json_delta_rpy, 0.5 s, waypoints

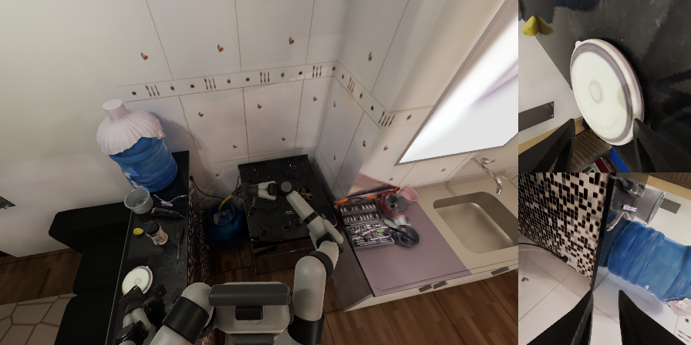R 489 88 276, 19 87 -45, -25 49 84, 21. L 97 466 187, 66 40 -63, -53 -35 -77, 47. Camera -104 -34 1159, 63 1 -77, -2 -100 -3

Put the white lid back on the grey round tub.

{"right": {"position": {"x": 0.0, "y": 0.0, "z": -0.3}, "grip": 0.24}, "left": {"position": {"x": -1.9, "y": 1.5, "z": -4.4}, "rotation": {"roll": 0.4, "pitch": 0.6, "yaw": 0.3}, "grip": 0.53}}
